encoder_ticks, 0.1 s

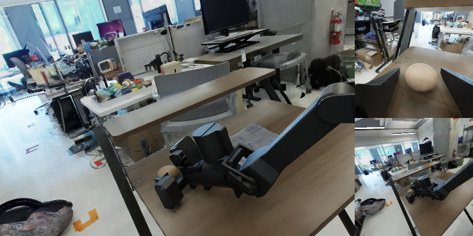R joints 23 177 124 38 0 0, 652 282 23, 88 38 -27, 40 -92 0, 71. Camera 193 428 372, 84 -37 -40, -48 -85 -21
2313,4062,3457,2476,2048,2045,71

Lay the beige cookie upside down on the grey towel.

2313,4064,3457,2481,2049,2041,31
